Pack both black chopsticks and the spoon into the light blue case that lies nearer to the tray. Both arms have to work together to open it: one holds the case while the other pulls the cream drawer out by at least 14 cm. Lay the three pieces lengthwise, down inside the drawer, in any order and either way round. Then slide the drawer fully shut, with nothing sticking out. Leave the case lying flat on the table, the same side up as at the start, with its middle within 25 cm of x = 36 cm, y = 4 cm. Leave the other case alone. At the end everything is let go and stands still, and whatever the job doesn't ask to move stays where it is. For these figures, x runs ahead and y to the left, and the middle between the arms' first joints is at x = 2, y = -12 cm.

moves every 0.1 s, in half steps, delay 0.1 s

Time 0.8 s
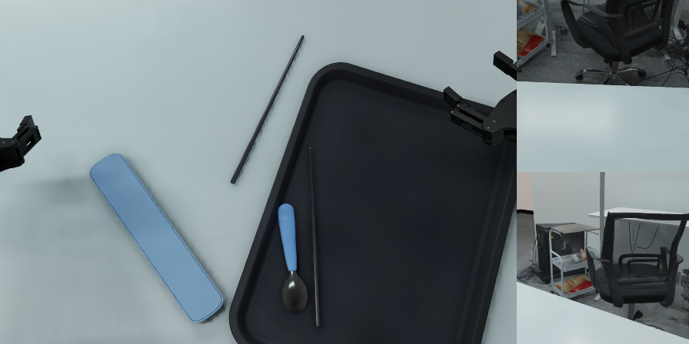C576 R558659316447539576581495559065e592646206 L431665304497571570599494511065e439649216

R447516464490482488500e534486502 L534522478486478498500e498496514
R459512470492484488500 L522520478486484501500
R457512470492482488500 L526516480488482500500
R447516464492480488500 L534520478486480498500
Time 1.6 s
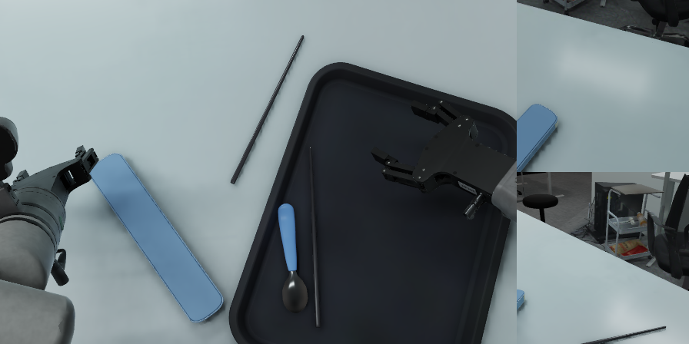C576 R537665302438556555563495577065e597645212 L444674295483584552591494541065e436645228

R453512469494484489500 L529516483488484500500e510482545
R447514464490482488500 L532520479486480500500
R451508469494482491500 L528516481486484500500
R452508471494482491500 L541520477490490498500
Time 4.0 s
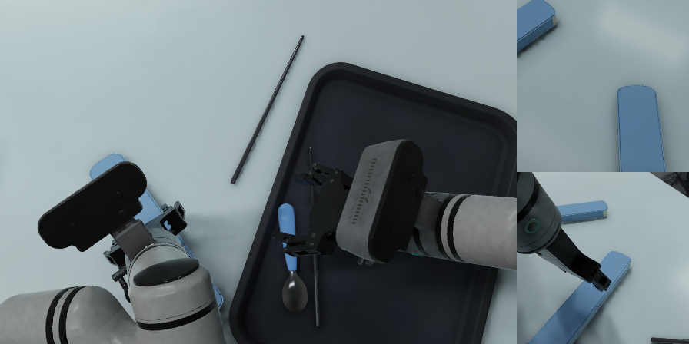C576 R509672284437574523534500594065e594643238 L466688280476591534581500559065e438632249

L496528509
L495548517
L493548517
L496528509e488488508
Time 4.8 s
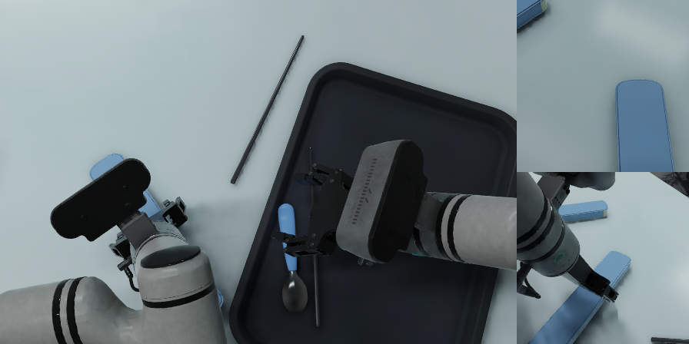C576 R509672284437574523534500594065e594643238 L465699284476591534581500559065e434631248

L495514505
L495512505
L495512507
L493512505
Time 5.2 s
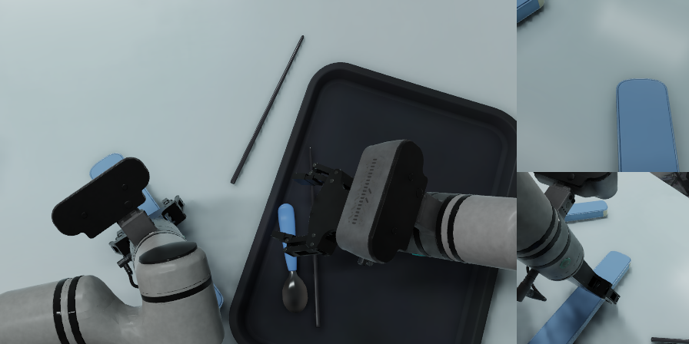C576 R509672284437574523534500594065e594643238 L464702285476591534581500559065e434631248

L495508503
L497506504e497492508
L497504504e497490508
L498502502502500500460
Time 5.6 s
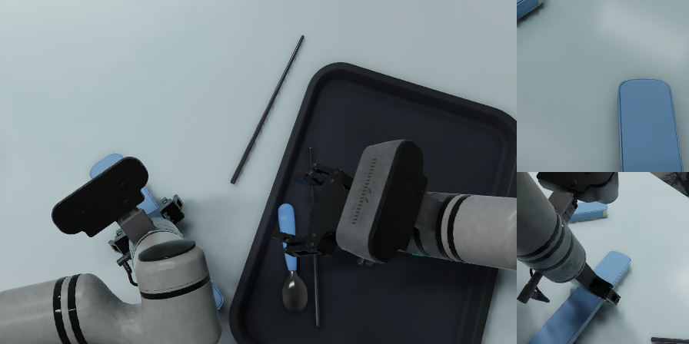C576 R509672284437574523534500594065e594643238 L464704286475591534581500559065e433631248

L498500502500500500460
L500500500500500500460
L500500500500500500460
L500500500500500500460
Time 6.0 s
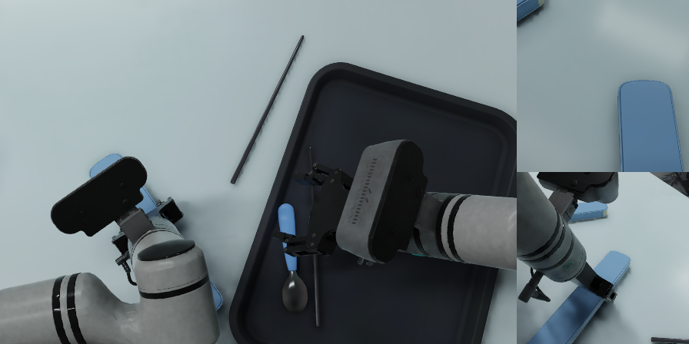C576 R509672284437574523534500594065e594643238 L463704286475591534581500559050e433631248

L502500500500500500460
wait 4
R494504501 L500476500
R490506500500498500500 L500450500
R480510498 L495452505502514500490
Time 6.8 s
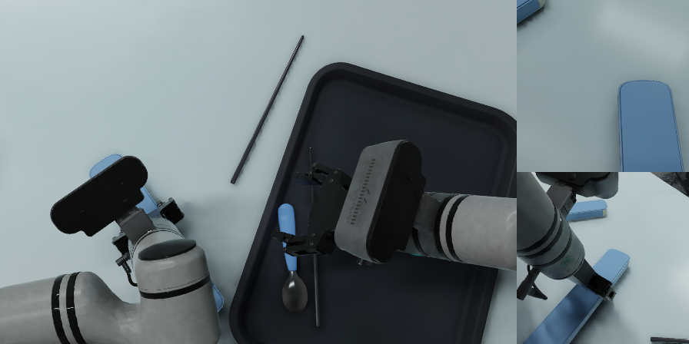C576 R509673284437574523534500594065e593643238 L464701286475591534581500559050e432630249

R474512499500496502500 L491468504502530500490
R472514499 L485480503500536500490
R473514501500496502500e494498509 L483486503500536502490
R472514499e498496514 L479490504500534502490
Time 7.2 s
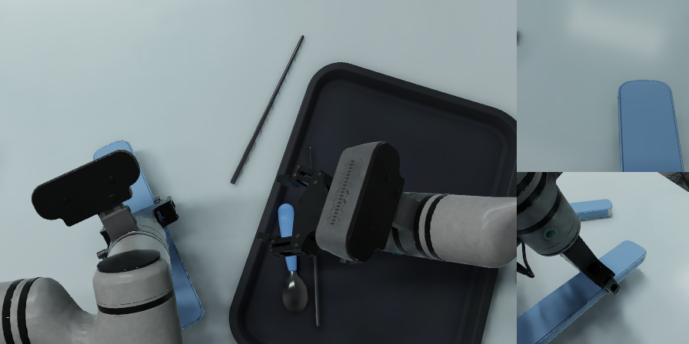C576 R504676284436574522532500595065e591644238 L463695286484591539592500540050e425625249

R475514502 L479494504500536500490
R477514502500496500500 L475496506502534500490e436472462
R474512499 L473498503502534500490e438472458
R472514499 L475498506500534500490
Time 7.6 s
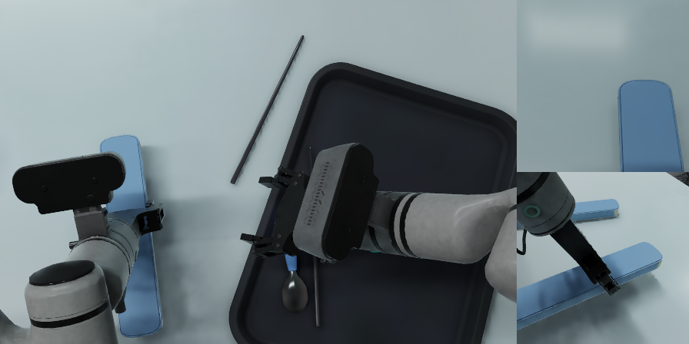C576 R500679284435574520530500595065e590644240 L460694287495591542599500513050e413618244

R472514499502496502500e496496511 L475498506500534500490
R472514499e501492516 L475498504502536500490
R477514502 L473498501500536500490
R477514502500496500500 L475498504500534500490
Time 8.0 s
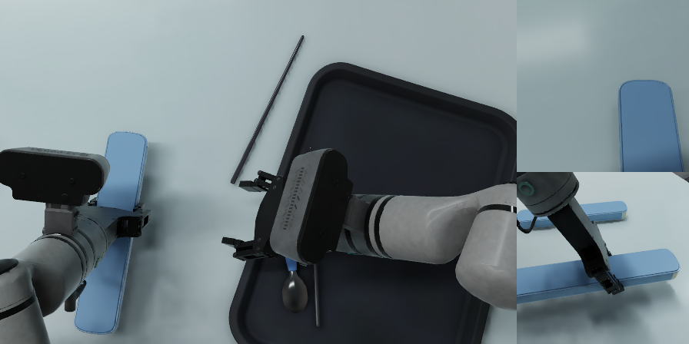C576 R494682284434573519528500596065e588643241 L457694288507591542599500484050e403610237

R474514499 L474498508502532500490e469456468
R472514499 L475500504500534500490e476456473
R472512499500496502500e495492517 L475498504500534500490
R472512499e500490522 L475496506500534500490
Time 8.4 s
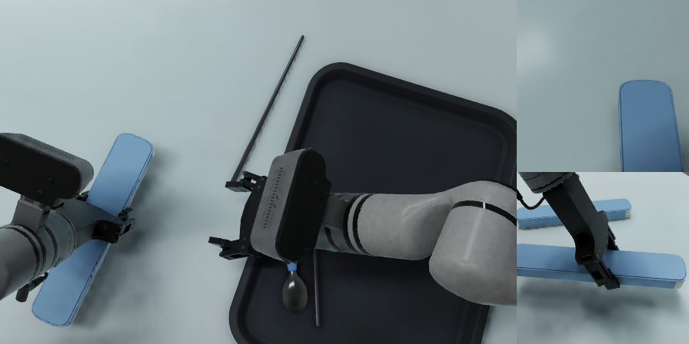C576 R489685284434573518527500596065e586644243 L453694288518591538591500457050e397599232

R477514502502496500500 L479496506500534500490
R476514500 L478494508502532500490
R472514499500496502500 L480494509500532498490
R472514499e493492519 L480494509500532498490
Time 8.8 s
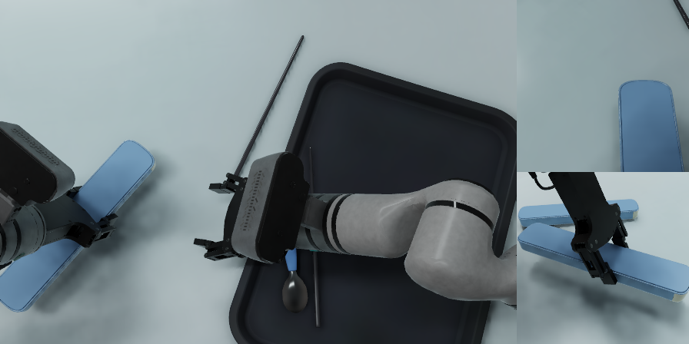C576 R485688284433572517524500597065e584643246 L449694288527591531575500434050e396590232

R472514497e494488523 L482492511500530498490e497504493
R475512502502496500500 L483496505498530498490
R475510504 L484502497496532497490
R470508499500496502500 L487502496496532497490
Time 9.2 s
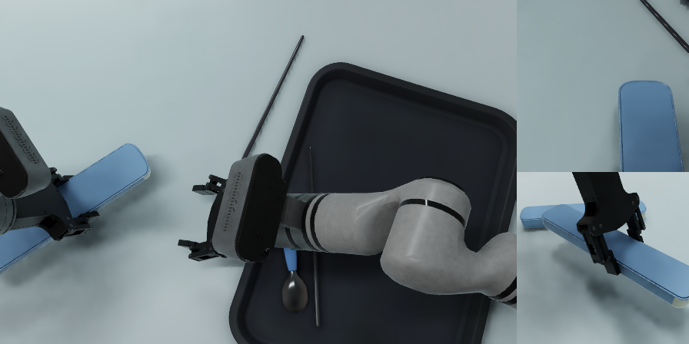C576 R480691285432572516523500597065e582641249 L445693290535591524554502416050e396589231

R468508498e484490522 L488500500498534498490
R470506499500496502500e485486528 L488500500498534498490
R471504503 L488500498498534500490
R473504505500496500500 L489498502498536500490
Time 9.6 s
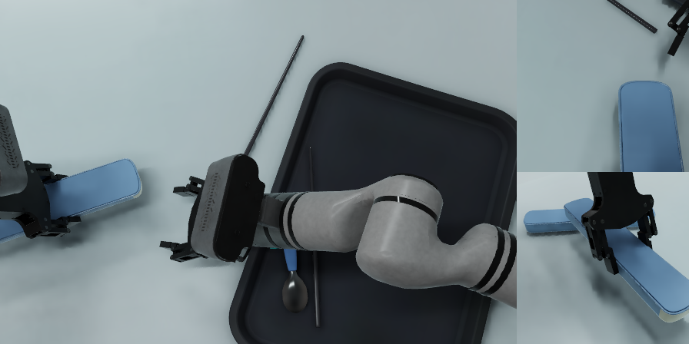C576 R474693285431571514521500598065e579640252 L441693290540591514530501405050e397595233

R467500500 L489498502498538498490
R469498501 L493496503498532498490
R472498499500496502500e487480528 L496498501498526498490
R478498500e494476531 L497498504500522498490
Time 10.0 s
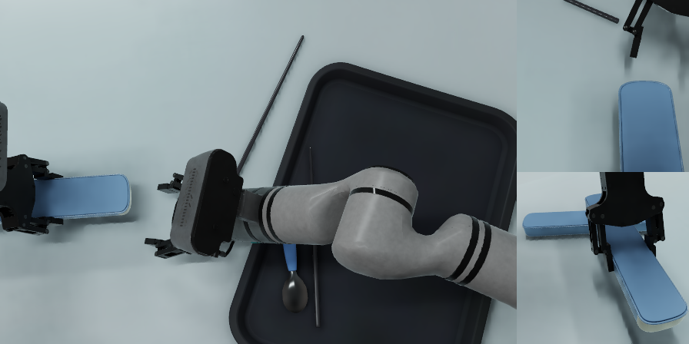C576 R468694285431571513519500598065e575639255 L438693290542591502505500400050e401598239

R491498506 L500498500500512500490
R493500503 L502498500500512500490
R489500502 L496498501500516500490
R486500501e493484519 L494500501498518500490
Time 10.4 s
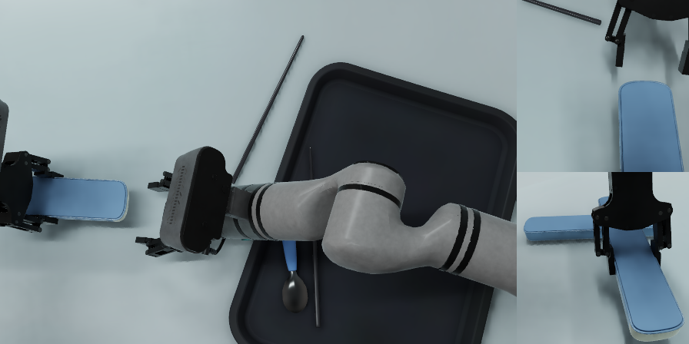C576 R466694286431571513518500598065e573636259 L437693291542591498494501400050e404599243

R482498499500498502500e492482521 L494500501498518500490
R491498504 L498500500500512500490
R495500503
hold
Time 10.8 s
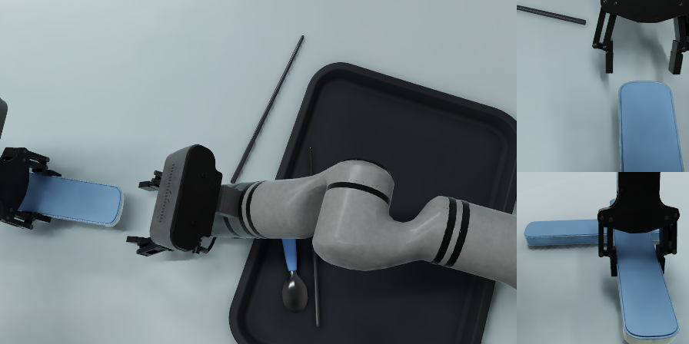C576 R464693286430571512517500598065e572633261 L436693291542591494484500401050e407601247

hold
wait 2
R486500500
R476500500
R474498499502498502500
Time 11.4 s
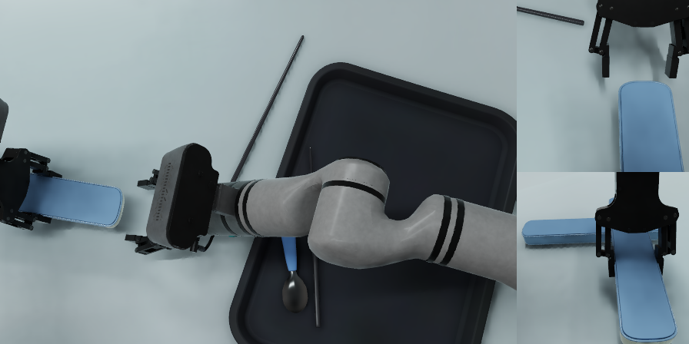C576 R462694287430571512517500599065e571633262 L436693291541591494484500401050e407601247

R480500500
R484500501e487482518
R484498501e488478520
R486498508
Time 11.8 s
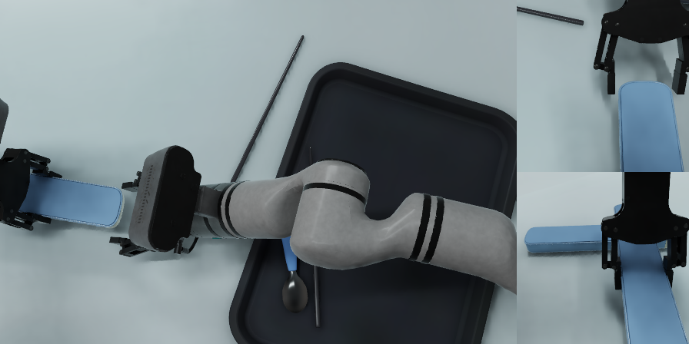C576 R458694286430570512516500599065e567632263 L436693291541591493484500401050e407601247

R489500506
R490500498
R492498499e496486513
R496500499500500500494e498486512
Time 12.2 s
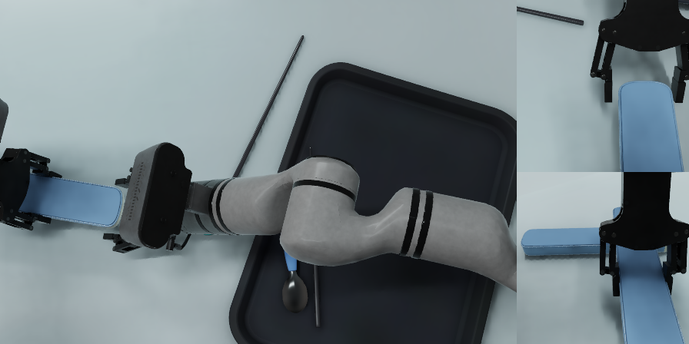C576 R456694287430570512516500599065e565630265 L436693291541591494484500401050e407601247

R501498506502500500494
R503500505500500500487
R504500503500500500487
R504502503500500500487
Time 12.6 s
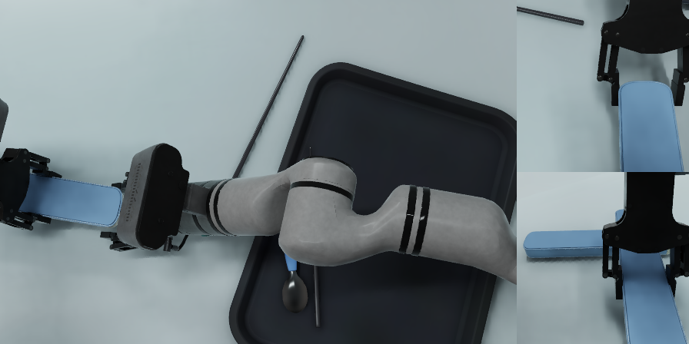C576 R455693287429570512516500599054e565629266 L436693291541591493484500401050e407601247

R500500500500500500487
R500500500500500500487
R500500500500500500494
R500500500500500500494
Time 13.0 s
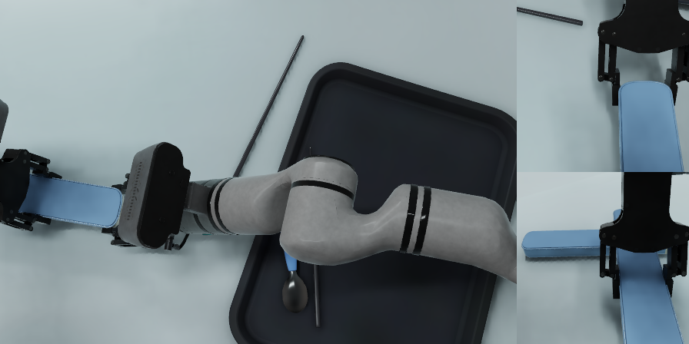C576 R456693287429570512516499599049e565628266 L436693291541591493483500401050e407601247

R500500500500500500494
R500500500500500500504
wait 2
R513500498
R523500496
R548504492 L496500501
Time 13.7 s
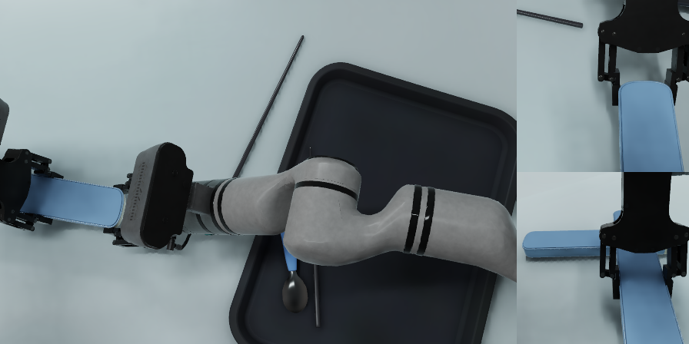C576 R457693287429569512516499599049e567629266 L437693290542590493483500401050e407601247

R571508488 L489504502
R581514490 L483506505
R577508491 L495500503
R575504491
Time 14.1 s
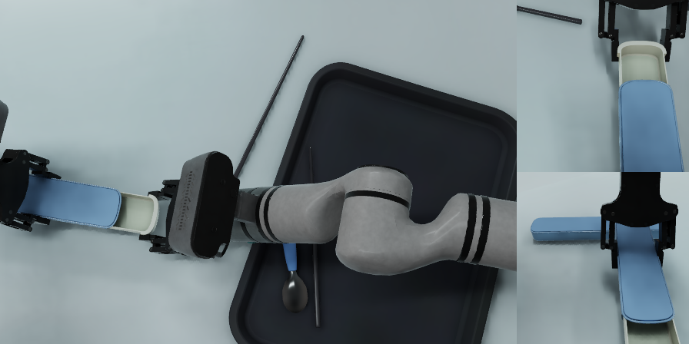C576 R469693285429569512516499599049e579629264 L435693290541591493483500401050e407601247

R572504493
R573504491
R575506491
R571506490
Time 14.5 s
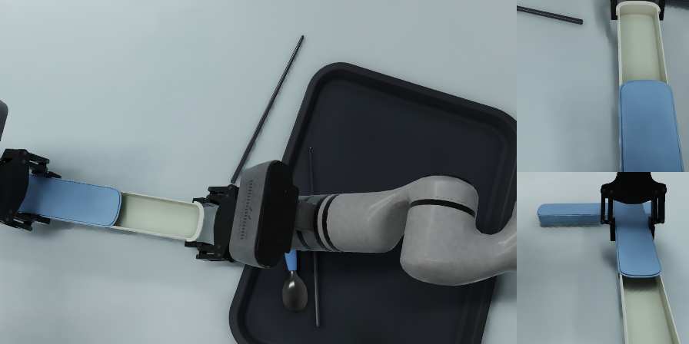C576 R483693282429569512515499599049e592628261 L435693291541591493483500401050e407601247

R545504496
R537504497
R536502494
R536502494
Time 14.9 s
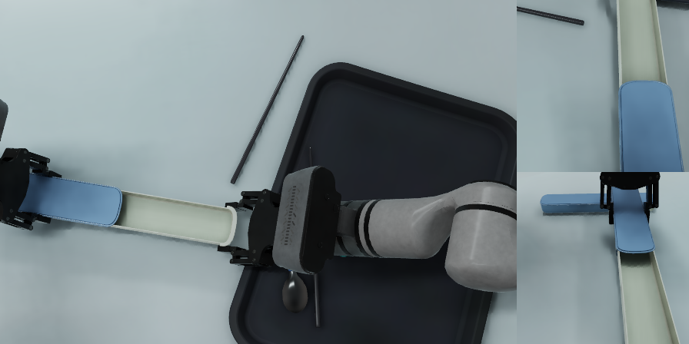C576 R492694281429569512516499599049e600625258 L436693291541591494484501401050e407601247

R531502497
R525502498
R521502498e515500486
R519502497e513502486
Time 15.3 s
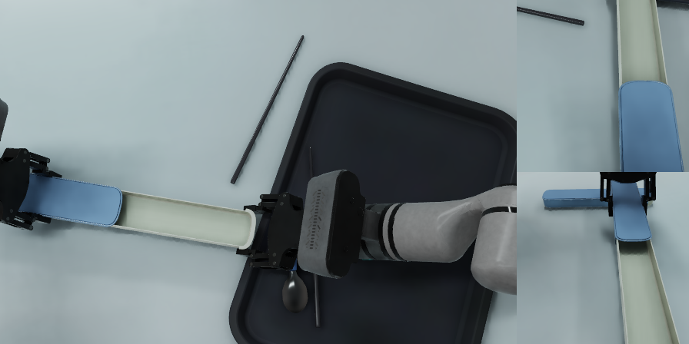C576 R497694280429570512516499599049e605623256 L436693291541591494484500401050e407601247

R517504497
R516502499
R513502498
R510502500
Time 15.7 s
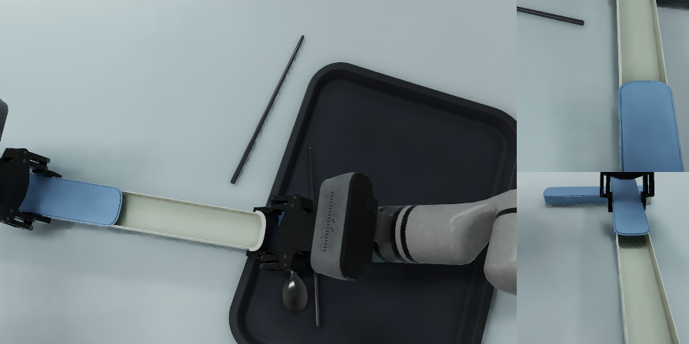C576 R500694280429570512516499599049e607623254 L436693291541591494484500401050e407601247

R508502499
R506500501500500498516
R502500500500500498516
R500500500500500500512
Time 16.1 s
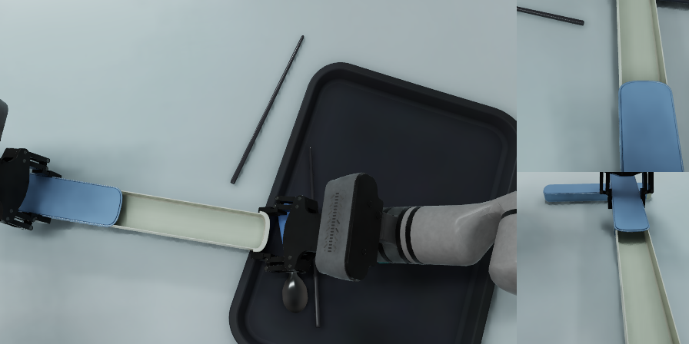C576 R502694280430570512516499599057e608622254 L436693291541591494484500401050e407601247

hold
hold
hold
hold
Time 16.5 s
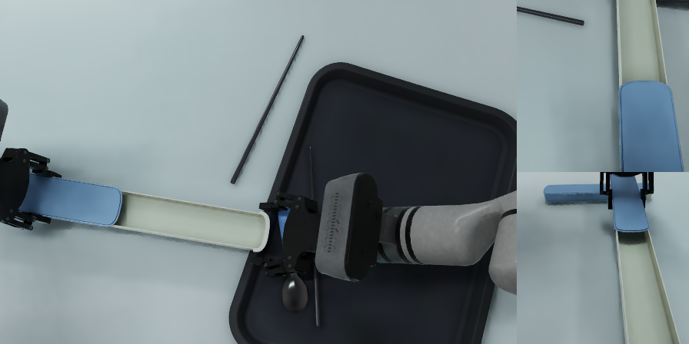C576 R501694279430570512516500599064e608622253 L436693291541591494484500401050e407601247

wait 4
R516492499500504500500
R533486496498508500500
R541486497492520497500
R538486501487532494500
R531486508487534494500
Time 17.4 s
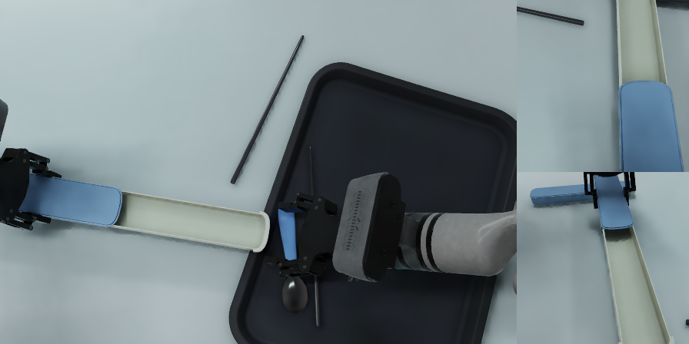C576 R508691279432572517527504596064e612622249 L436693291541591494484500401050e407601247

R525486510489532496500
R517486519489534496460
R510488526487534496460
R501486531487534496462
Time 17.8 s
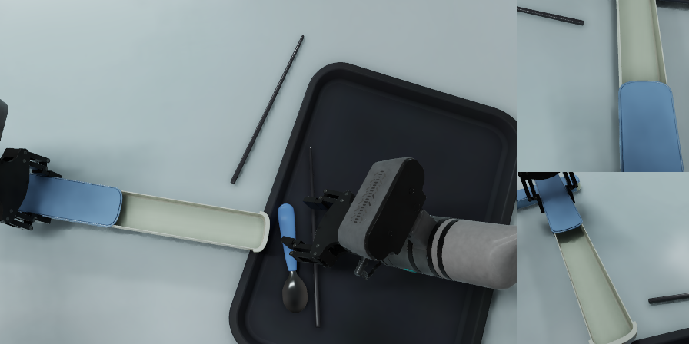C576 R513689283441576526552511585043e611627244 L436693291541591494484500401050e407601247

R497488530487534496480
R492490531489532496491e445534521
R490492531489532496500e441530524
R486494530487534496500
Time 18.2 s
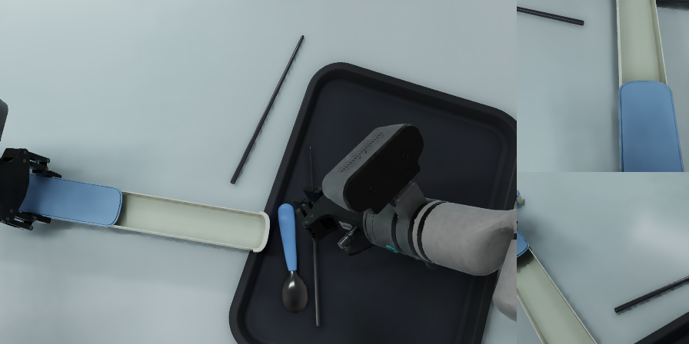C576 R514687290451581532572516567015e602632247 L436693291541591494484500401050e407601247

R484496532487532496500
R482498531487532496500
R481500529487534496500
R477500526489534496500
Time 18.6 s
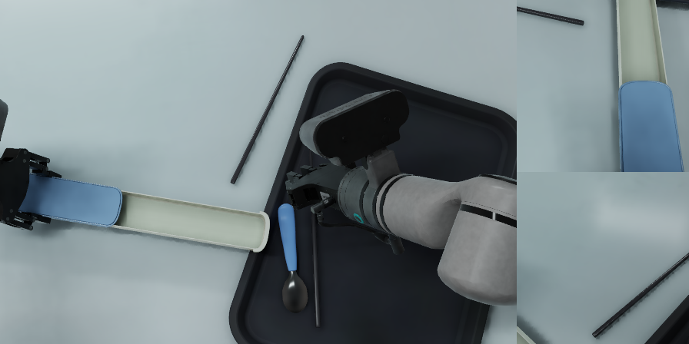C576 R512687297463586534588519544015e589635255 L436693291541591494484500401050e407601247

R477502526489534496500
R475504524487532496500
R475504524487532496500
R475504524487534496500
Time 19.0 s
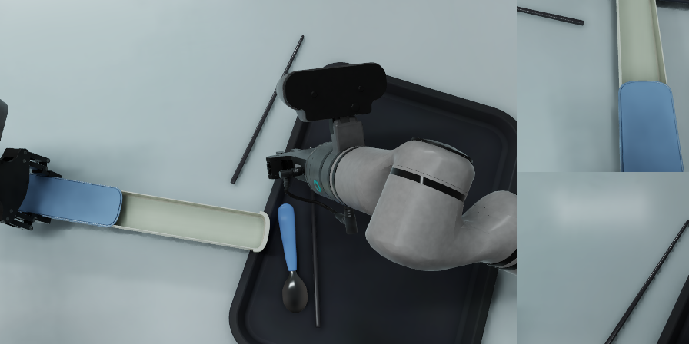C576 R509688303476591534597519518015e575634261 L436693291541591494484500401050e407601247

R475504524487534496500
R475504524487532496500e443458534
R475504524487532496500e447450535
R485498518494518497500
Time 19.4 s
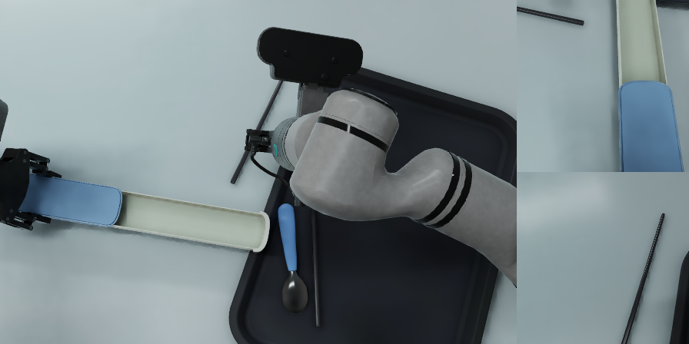C576 R505690308487595529598516490015e562628266 L436693291541591494484500401050e407601247

R487498514494516497500
R487504514490522498500
R483502515492520499500e465460516
R487500506496510499500e483468515
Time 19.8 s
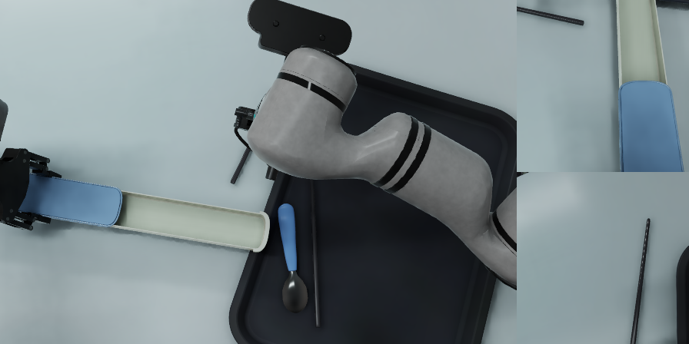C576 R503691312493597525596513475015e555622269 L436693291541591494484500401050e407601247

R492496509498508500500
R494500511496514497500
R490500512494514497500
R484502507494512499500
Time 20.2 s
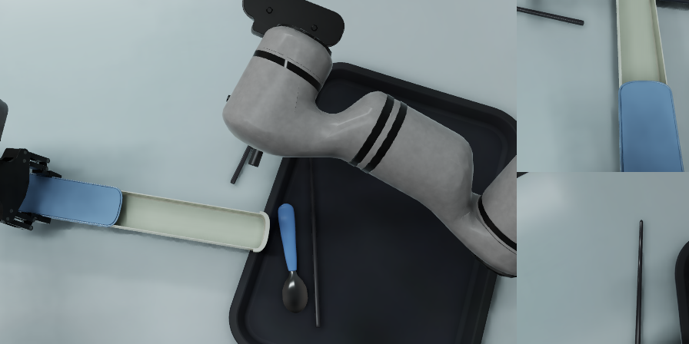C576 R502691314497597522593510466015e550616271 L436693291541591494484500401050e407601247

R486502508494512499500
R490500500496508499500e483476503
R492498499e497488504
hold
